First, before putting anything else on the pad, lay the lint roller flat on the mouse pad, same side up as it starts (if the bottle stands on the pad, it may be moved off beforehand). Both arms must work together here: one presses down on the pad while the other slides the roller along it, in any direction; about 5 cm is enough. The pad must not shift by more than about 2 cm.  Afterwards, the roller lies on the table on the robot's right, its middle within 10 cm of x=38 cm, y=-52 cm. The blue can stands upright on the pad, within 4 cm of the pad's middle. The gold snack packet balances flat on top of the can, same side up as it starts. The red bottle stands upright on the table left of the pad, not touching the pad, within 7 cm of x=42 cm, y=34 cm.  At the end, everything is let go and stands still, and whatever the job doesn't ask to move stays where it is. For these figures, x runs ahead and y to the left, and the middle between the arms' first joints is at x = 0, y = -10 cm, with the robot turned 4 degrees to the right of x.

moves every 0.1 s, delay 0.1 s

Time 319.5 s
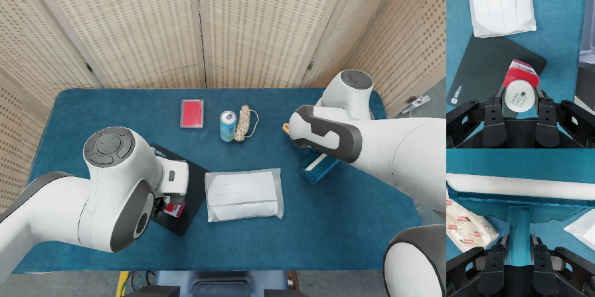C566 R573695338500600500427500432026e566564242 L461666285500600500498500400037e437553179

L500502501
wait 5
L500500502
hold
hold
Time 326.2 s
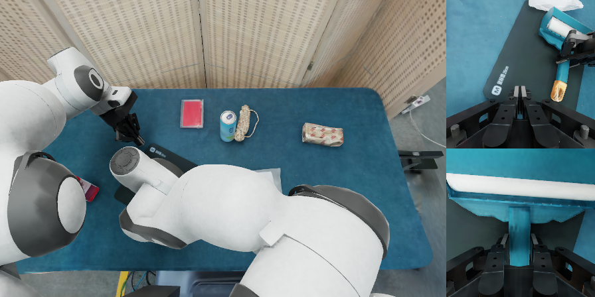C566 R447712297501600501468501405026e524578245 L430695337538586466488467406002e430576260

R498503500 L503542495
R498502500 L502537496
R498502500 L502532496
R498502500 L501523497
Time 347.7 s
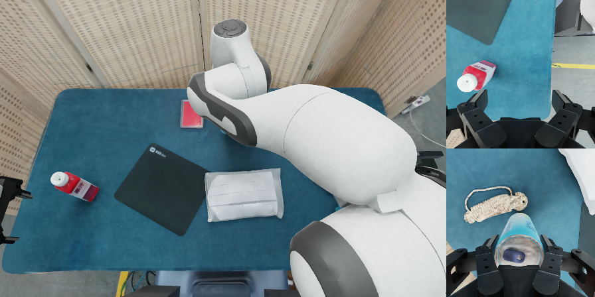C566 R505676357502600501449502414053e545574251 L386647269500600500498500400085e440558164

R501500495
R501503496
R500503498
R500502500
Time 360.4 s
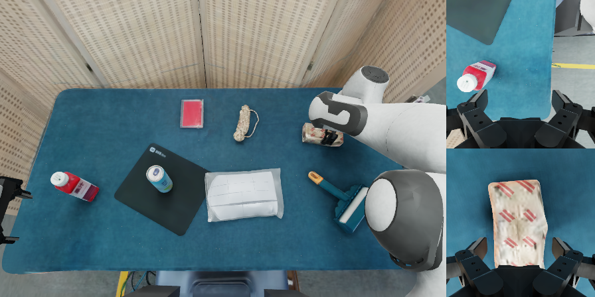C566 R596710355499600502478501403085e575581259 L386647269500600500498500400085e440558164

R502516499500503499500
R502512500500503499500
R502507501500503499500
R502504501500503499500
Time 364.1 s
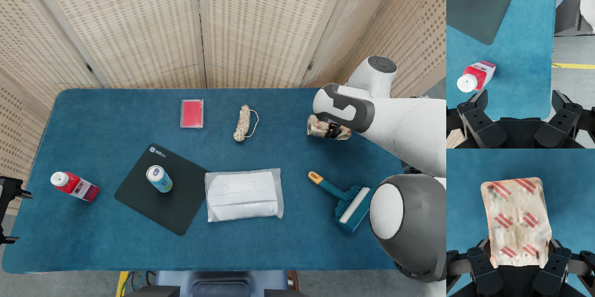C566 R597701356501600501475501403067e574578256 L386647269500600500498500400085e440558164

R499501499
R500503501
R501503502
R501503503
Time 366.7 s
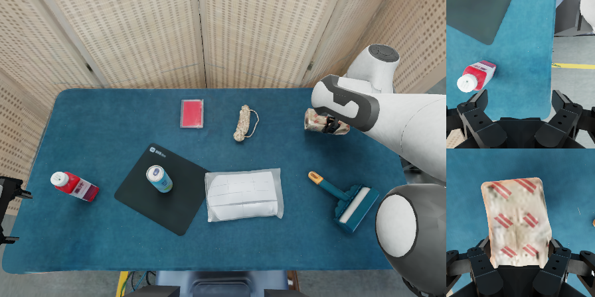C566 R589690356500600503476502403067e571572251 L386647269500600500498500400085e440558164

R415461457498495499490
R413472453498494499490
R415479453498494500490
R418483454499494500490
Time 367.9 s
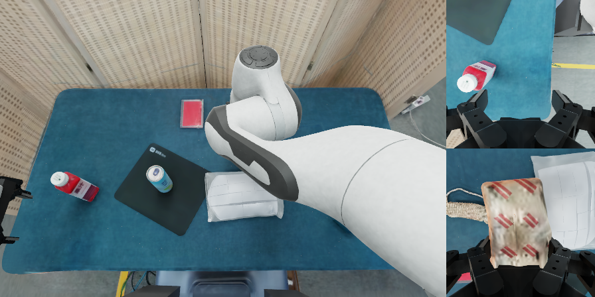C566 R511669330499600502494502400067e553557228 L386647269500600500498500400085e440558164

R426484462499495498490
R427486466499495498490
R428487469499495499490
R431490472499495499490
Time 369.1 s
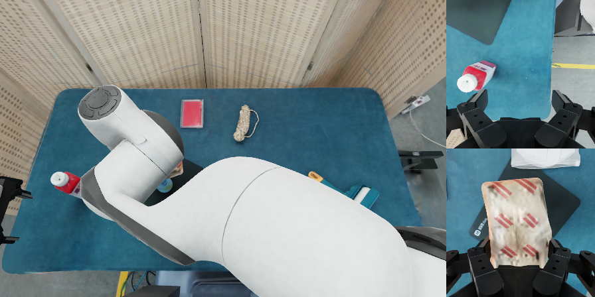C566 R451667306499600503509503400067e537562231 L386647269500600500498500400085e440558164

R493523499
R496518499
R497513498
R498510498
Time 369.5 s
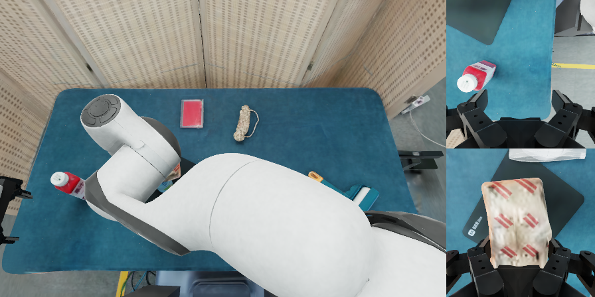C566 R449674306499600502510502401067e535565235 L386647269500600500498500400085e440558164

R498509498
R499509497
R499510497
R499510497
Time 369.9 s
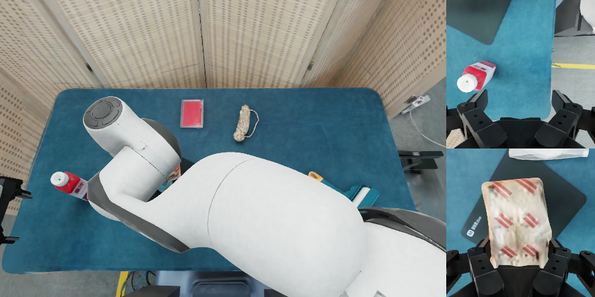C566 R448676306499600502510502401067e534566236 L386647269500600500498500400085e440558164

R500511497
R500509496
R500507496
R500505496
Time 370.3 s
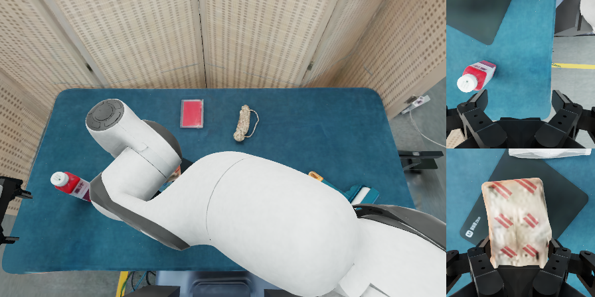C566 R448678306499600501510501401067e534567236 L386647269500600500498500400085e440558164

R500503496
R500503496
R500503496
R501502496
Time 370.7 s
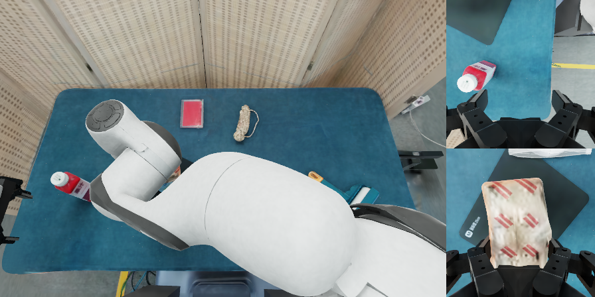C566 R448678306499600502510502401066e533567236 L386647269500600500498500400085e440558164

R502502497
R502502497
R502501497
R502501497
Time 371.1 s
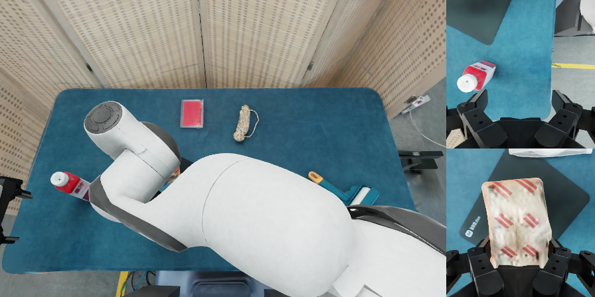C566 R448679306500600502510502401066e533567236 L386647269500600500498500400085e440558164

R502501497
R502501497
R502501497
R502501497
R502501497
R502501498
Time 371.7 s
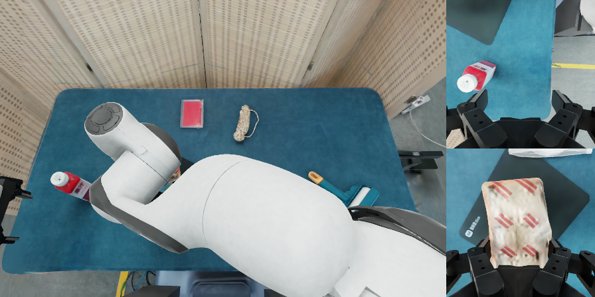C566 R448679305499600502510503401066e533566236 L386647269500600500498500400085e440558164

R502501498
R501501498
R500501500
R499500501
R499500501499501500519
R499500501499501499519
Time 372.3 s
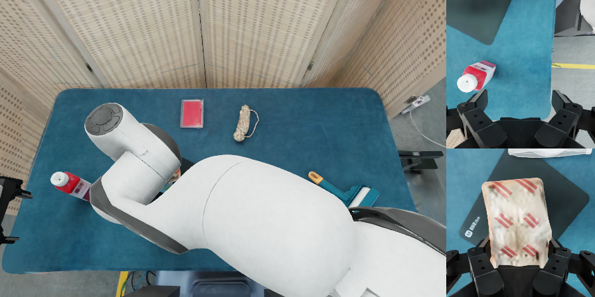C566 R448679305499600503510503401066e533566236 L386647269500600500498500400085e440558164

R498500501499500499519
R498500501499500500515
R497497503
R497496505
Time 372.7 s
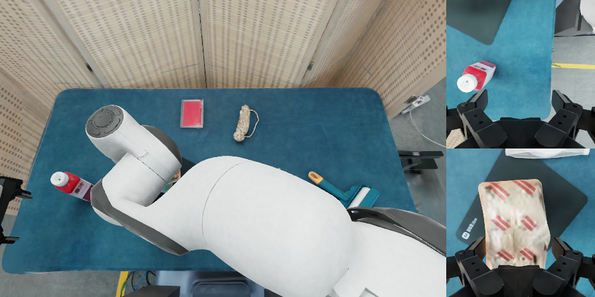C566 R449680304500600502510502401085e533566236 L386647269500600500498500400085e440558164

R496496505
R496496505
R496496505
R497497503
R498499502
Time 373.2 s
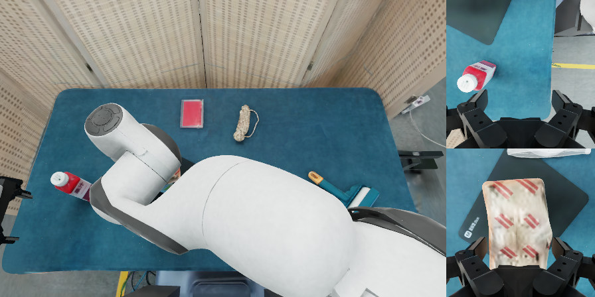C566 R448679305500600502510502400085e533566236 L386647269500600500498500400085e440558164

hold
R499502500
R499503500
R499493499
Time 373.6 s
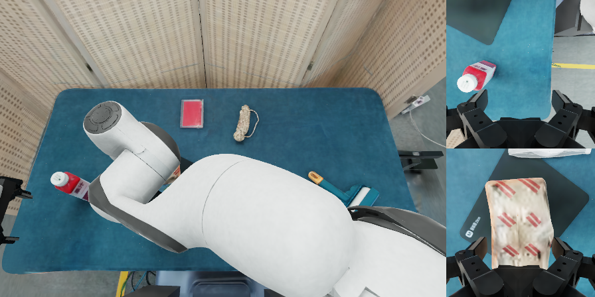C566 R448678306500600502509502400085e533567236 L386647269500600500498500400085e440558164

R499483499
R500469499
R500458499
R503449497
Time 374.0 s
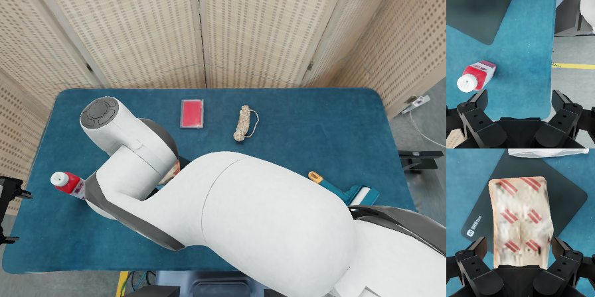C566 R447675306500600501508501400085e533566236 L386647269500600500498500400085e440558164

R505445495
R511446490
R515448485
R522454478
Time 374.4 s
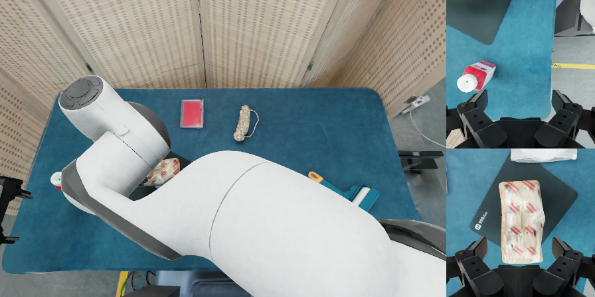C566 R447661306500600501508501400085e535563231 L386647269500600500498500400085e440558164

R528459473
R528470474
R528481476
R522491482
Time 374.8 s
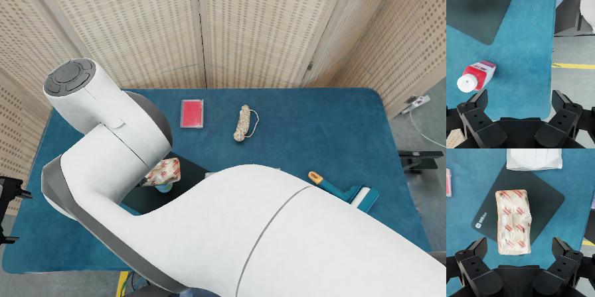C566 R451649301499600501509501400085e539559224 L386647269500600500498500400085e440558164

R517497486
R513500490
R511501492
R510500493
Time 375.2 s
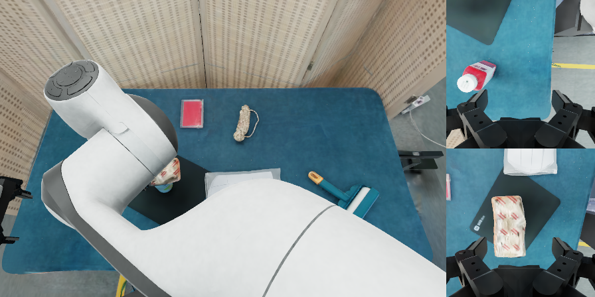C566 R453647299500600501509501400085e541557221 L386647269500600500498500400085e440558164

R509499493
R508498494
R506498496
R503499498
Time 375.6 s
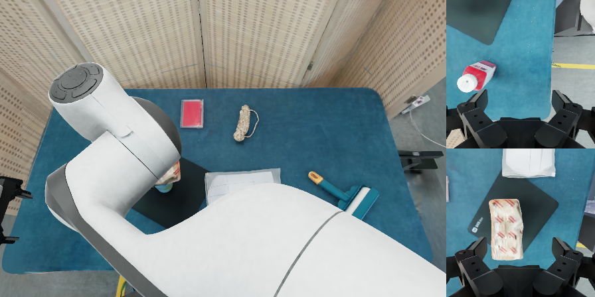C566 R455648298500600501510501400085e542556220 L386647269500600500498500400085e440558164

hold
hold
R498501502
R498501502
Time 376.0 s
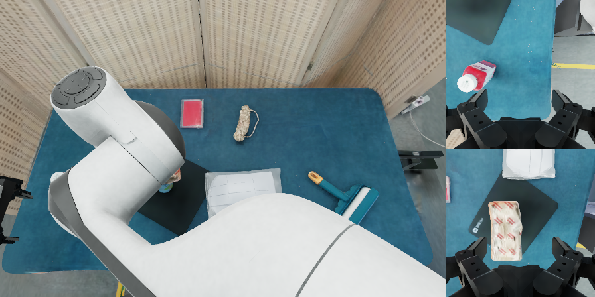C566 R456647297500600502510502400085e543555218 L386647269500600500498500400085e440558164

R498501502
R498501502
R498501502
R498501502
R498501502
R498501502
R497501502
R497501502
R498500502
R498500501
R498499501
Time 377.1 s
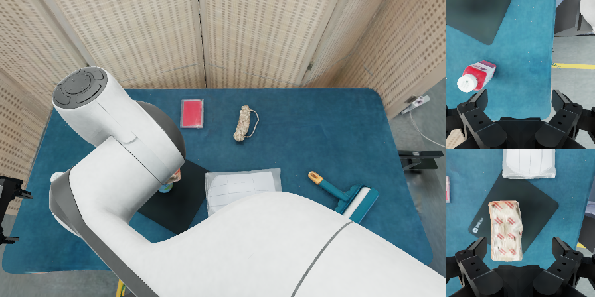C566 R456648297499600502510502400085e543555218 L386647269500600500498500400085e440558164

hold
hold
hold
hold
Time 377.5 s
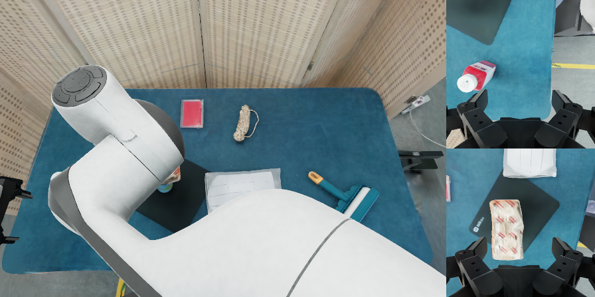C566 R456647298499600502510502400085e543556219 L386647269500600500498500400085e440558164

hold
hold
hold
hold
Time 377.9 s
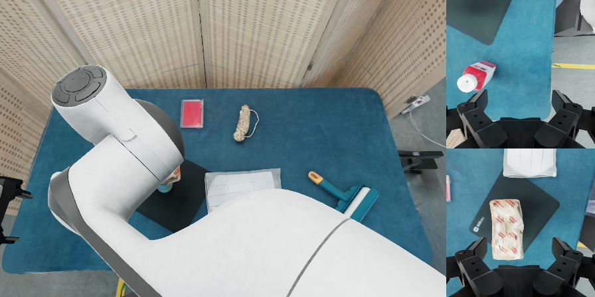C566 R456647298499600502510502400085e543556219 L386647269500600500498500400085e440558164

hold
hold
hold
hold
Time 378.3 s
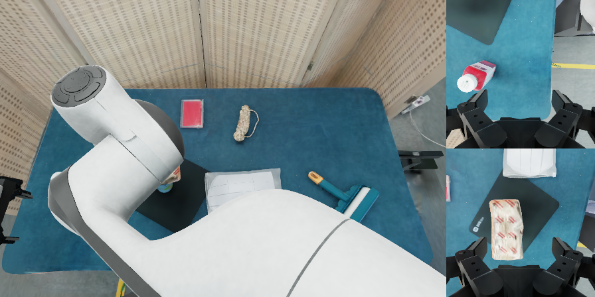C566 R456647298499600502510502400085e543556219 L386647269500600500498500400085e440558164

hold
hold
hold
hold
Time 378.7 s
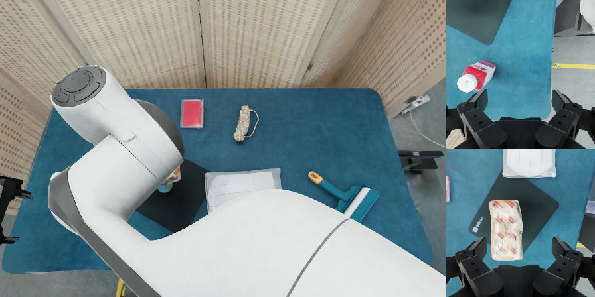C566 R456647298499600501510502400085e543556219 L386647269500600500498500400085e440558164

done
